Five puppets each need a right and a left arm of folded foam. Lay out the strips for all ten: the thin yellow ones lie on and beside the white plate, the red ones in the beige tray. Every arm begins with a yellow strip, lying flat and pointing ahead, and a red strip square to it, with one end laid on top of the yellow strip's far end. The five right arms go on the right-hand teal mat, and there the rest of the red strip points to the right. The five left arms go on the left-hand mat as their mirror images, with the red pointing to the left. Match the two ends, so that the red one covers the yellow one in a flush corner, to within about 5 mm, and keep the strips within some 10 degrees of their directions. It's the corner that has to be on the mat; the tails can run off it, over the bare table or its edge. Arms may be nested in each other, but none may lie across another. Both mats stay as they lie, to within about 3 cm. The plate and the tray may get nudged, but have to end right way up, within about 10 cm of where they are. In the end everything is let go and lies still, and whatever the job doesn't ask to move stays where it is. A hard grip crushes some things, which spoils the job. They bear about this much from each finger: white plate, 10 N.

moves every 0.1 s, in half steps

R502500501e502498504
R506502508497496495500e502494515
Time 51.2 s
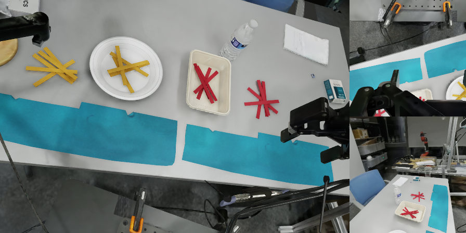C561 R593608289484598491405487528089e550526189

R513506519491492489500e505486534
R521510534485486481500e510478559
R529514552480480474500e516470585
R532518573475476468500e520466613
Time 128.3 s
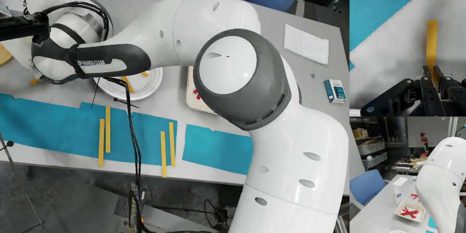C561 R478709366498600501424498565011e557582300

R566434412497464495490
R570456405498464496490
R566468403500462497490
R562470405498462499490
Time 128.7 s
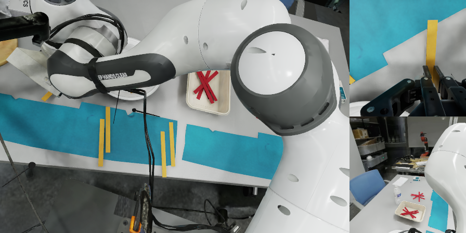C561 R487705353500600500414500551011e566572296

R560468407500462500490
R558466412501462498490
R559466414501462498490
R558466415503462497490
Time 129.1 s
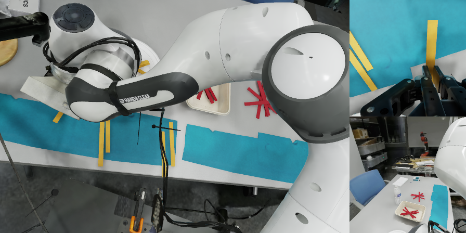C561 R493705340499600499407499536011e572566293

R557466417503462497490
R558466418503462497490
R557466420503462497490
R558468421503462497490
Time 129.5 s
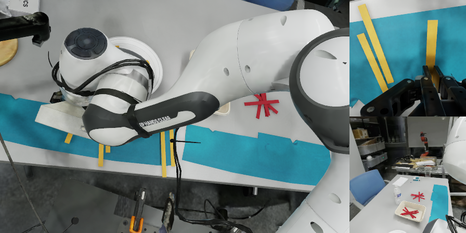C561 R500705327499600498402499520011e577561289

R559472424504462498490
R559478424504462498490
R555492434504466498490
R552504444503470497490
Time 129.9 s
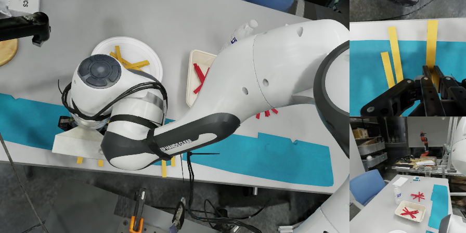C561 R506706315498600498400499504011e581557285

R541508462504474495490
R530512481504482495490
R520512496504488498490
R512514505504492498490
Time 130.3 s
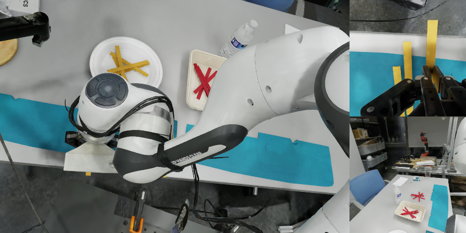C561 R511709310499600498400499497011e582557285

R506516508504494498490
R501516508
R498510511
R495510517
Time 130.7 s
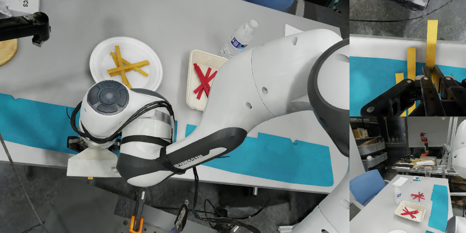C561 R512712308500600498400500495011e582559286

R496510520
R494512522
R494510522
R493504520
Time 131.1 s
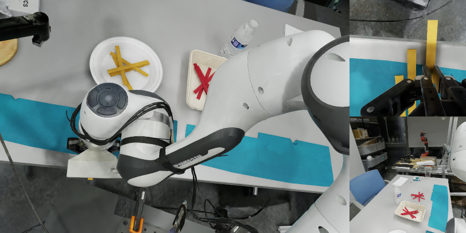C561 R512715308500600498400500495011e581561287

R496500520
R496496520
R497496521
R496494520
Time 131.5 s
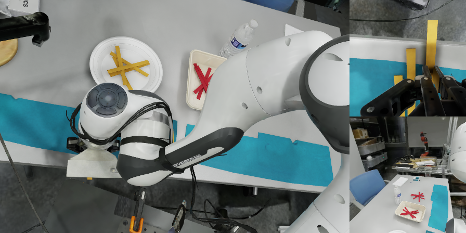C561 R511715309500600499400500495011e581561288

R495494517
R498496511
R498496506
hold
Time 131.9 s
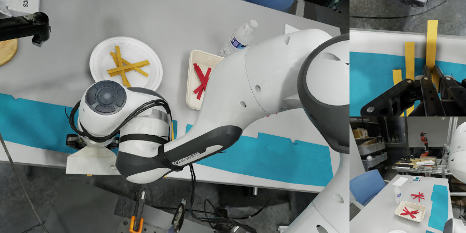C561 R511715311500600500400500495011e581561288

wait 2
R504498498
R504498498
R504498498
R504498498
R506500500
R507500498
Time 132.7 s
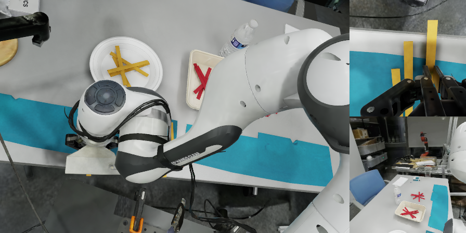C561 R511715311500600500400500494011e581561288

R504500498
R504498498
hold
hold
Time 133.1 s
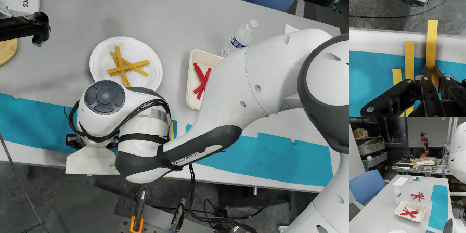C561 R511715311500600500400500495011e581561288

R501498498500500500514
R501498498500500500510
R501498498500500500510
hold
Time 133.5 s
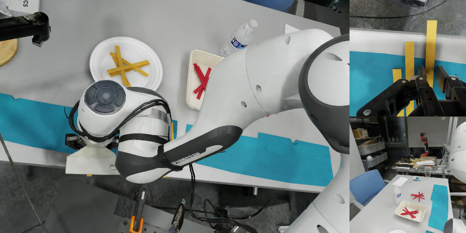C561 R511714311500600500400500495022e581561287

R501480498
R501460498
R505420504
R510386506498498499500
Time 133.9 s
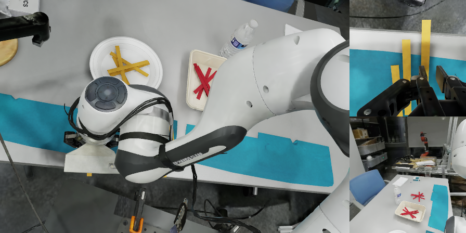C561 R510709311498600500400498496021e583557284

R526372522500494497506
R542370537501494496506
R556398552501494496505
R558424561500494497500
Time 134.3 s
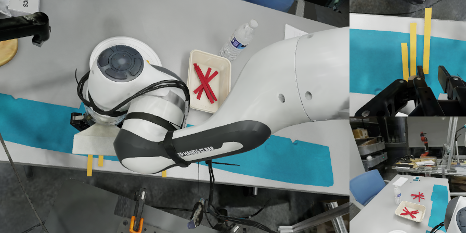C561 R514691317500600501400500495027e585545273

R541458547498494499500
R531476546
R523486549
R518488555
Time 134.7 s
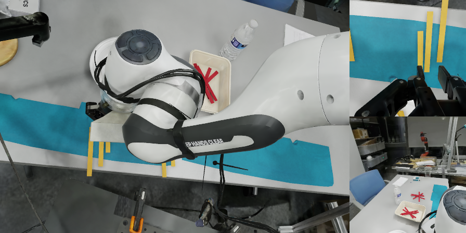C561 R521687323502600501400502493027e587542269

R514490557
R509494550
R504498544498496506500
R500502537498498506500
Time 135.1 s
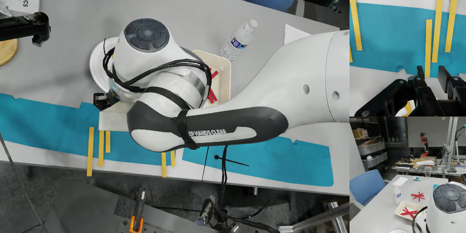C561 R525686328503600502400503493027e588543269

R498504533496498507500
R496504529495498506500
R498506530495498506500
R498506530496498507500
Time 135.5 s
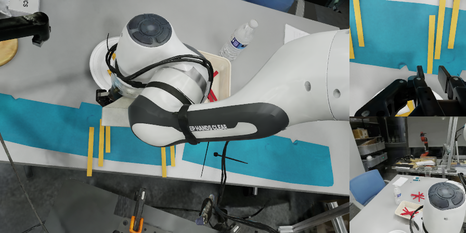C561 R526686330503600501400503493027e588543269

R498506530496498507500
R496506526496498507500
R494506522496498507500
R493504518496498507500
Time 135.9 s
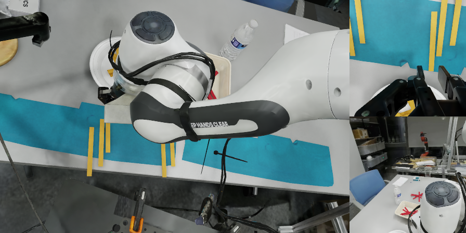C561 R527686332503600501400503492027e589544270

R491504516496498507500
R492504515496500507500
R491504516498500506500
R492504515
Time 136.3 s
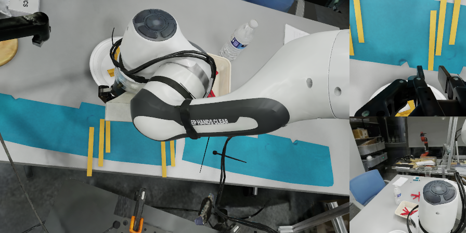C561 R526686333501600501400501492027e590545270

R492504509
R493504505
R493502502
R494500500
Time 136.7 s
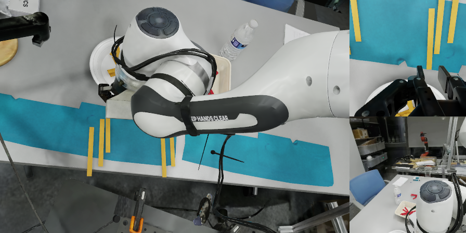C561 R526687334499600500400499492027e591546271

hold
hold
hold
R504498501
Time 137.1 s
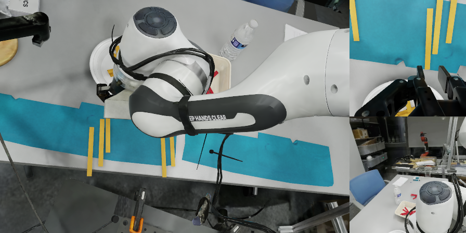C561 R525687334500600500400500492027e590546271

R504498501
R504498501
R503498500
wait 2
R496518505
R489538512
R481562518
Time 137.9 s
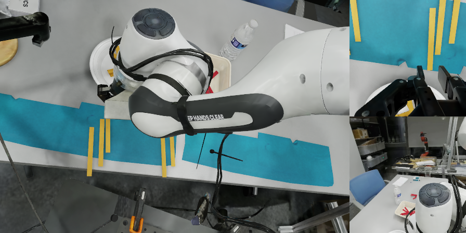C561 R526689334501600500400501492027e589547273

R472582526
R466596526
R465600522498498506500
R470586516496500507500
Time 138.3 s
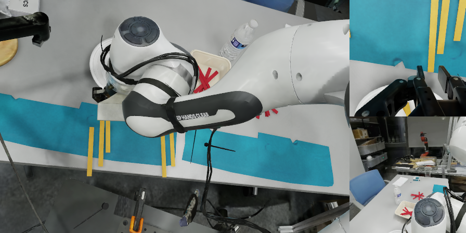C561 R523699337503600500400503492027e586554280

R475578513499500507500
R481568510499500507500
R485562505
R485554502
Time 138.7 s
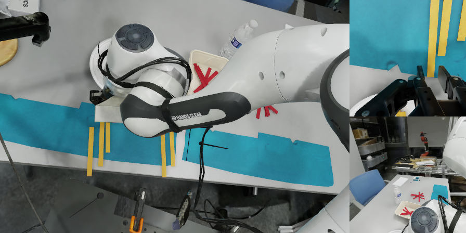C561 R523707339502600500400502492027e586560285

R483548501
R484540500
R484538500
R486536498
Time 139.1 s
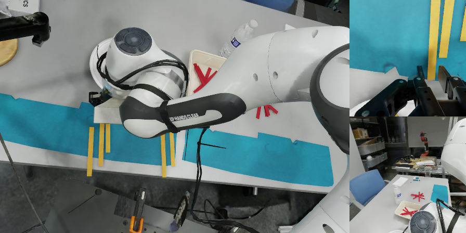C561 R522710339502600500400502492027e586563287

R487532497
R488530495
R488526495
R488526495
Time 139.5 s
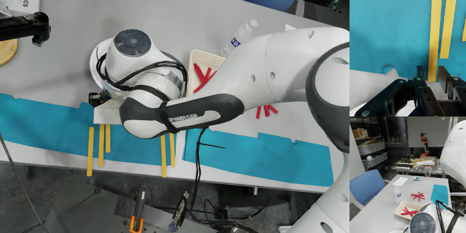C561 R522712340501600500400501492027e585565288

R488526495
R487526494
R487526494
R487524494
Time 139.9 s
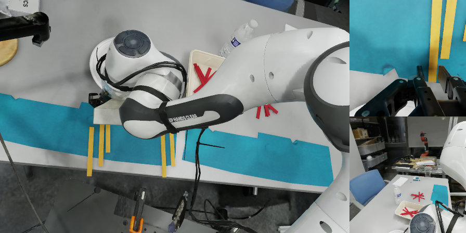C561 R522712340501600500400501492027e585565288

R487524494
R488524495
R488522495
R490520494
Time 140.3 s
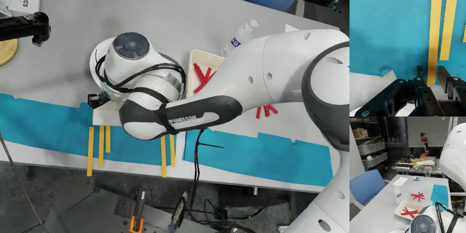C561 R522714340501600500400501491027e586566288

R491514495
R496508499
hold
hold
hold
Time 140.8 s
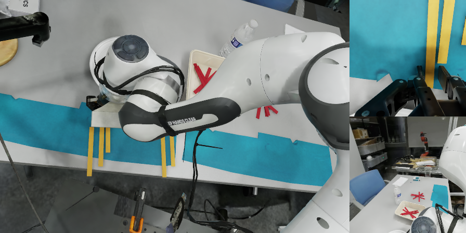C561 R520716339500600500400500491027e586568289

R500500500500500500473
R499502502500500500473
R500502500500500500476
R498502496500500500485
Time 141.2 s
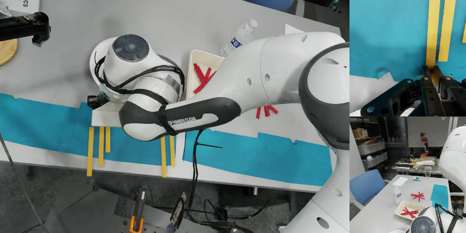C561 R521715340500600500400500492011e586568289

R498502496500500500489
R498502496500500500489
R498502496500500500489
R498502496
R498502496
R498502496
R498502496
R498502496
R498502496
R498502496
R498502496
R498502496
R498502496
R500484494
R500464494
R506468487498502499490
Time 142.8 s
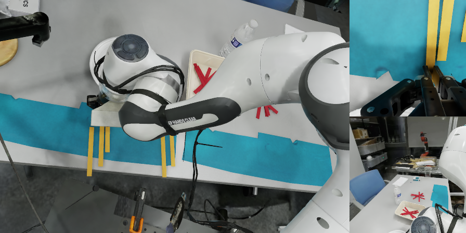C561 R520715340499600501400500492011e586568289

R516472479498504499490
R525478474
R529480473498506499490
R528480477
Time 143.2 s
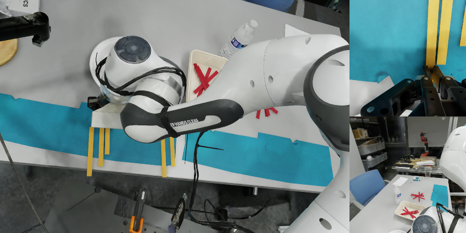C561 R521715338499600499400498494011e588568289

R523484483
R519490487
R519496490
R516494490
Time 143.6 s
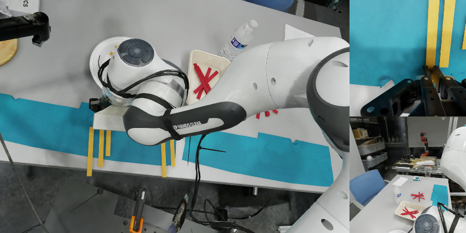C561 R522715337498600499400498495011e589568288

R515492492
R515492492
R515492492
R515492492
R515492492
R515492492
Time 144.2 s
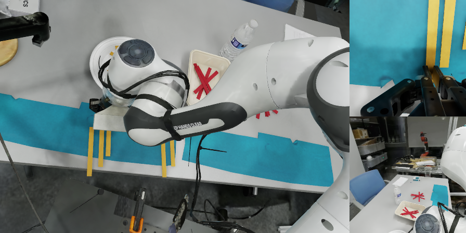C561 R522715337498600500400498495011e589568288

R515492492
R510492495
R504492498
R497494503
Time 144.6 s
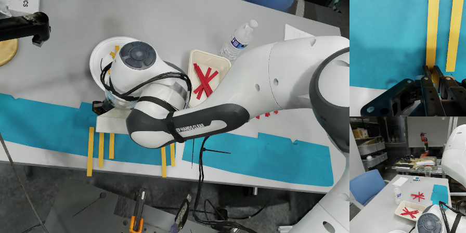C561 R524715335500600500400500495011e588566287

R496496505
R493498505
R493498505
R495500503
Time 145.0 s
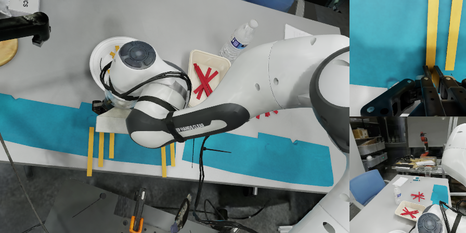C561 R524714336500600500400500494011e588566287

R496500502
hold
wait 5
R499500502500500500514
R499500502498500499510
